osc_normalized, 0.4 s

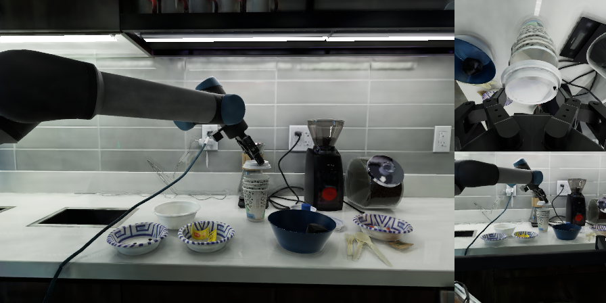R 857 255 204, 53 -22 -82, 38 93 0, 73. Camera 340 -415 319, 51 85 -10, 86 -51 0

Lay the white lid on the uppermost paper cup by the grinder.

[0.001, 0.002, -0.006, 0.000, 0.000, 0.000, 0.24]
